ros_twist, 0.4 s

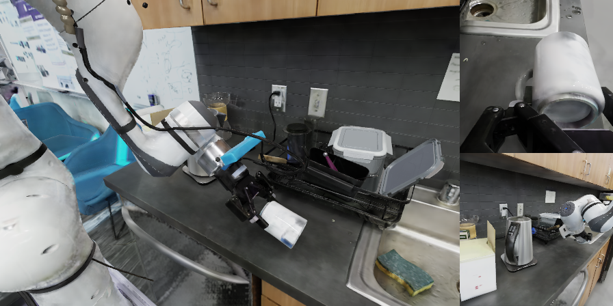R 344 -231 93, -1 -80 -60, -100 -1 2, 72. Camera -56 -413 500, 71 52 -47, 56 -82 -6

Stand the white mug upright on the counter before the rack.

twist: {linear: {x: -0.002, y: 0.053, z: -0.070}, angular: {x: -0.22, y: 0.02, z: 0.05}}
gripper: {position: 0.032}
